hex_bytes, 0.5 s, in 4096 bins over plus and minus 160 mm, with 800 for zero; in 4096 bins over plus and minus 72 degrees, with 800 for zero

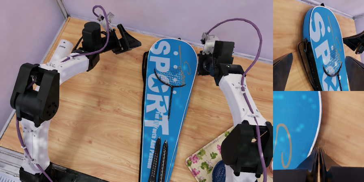R 294 712 405, -6 74 67, 99 -2 12, 0. L -15 636 477, 81 24 53, 48 -80 -36, 86. Camera 745, 0 93 37, 100 0 0

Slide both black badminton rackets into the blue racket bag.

7FF8028047FE7FE803FFF7FA7FC7FF80080080001A
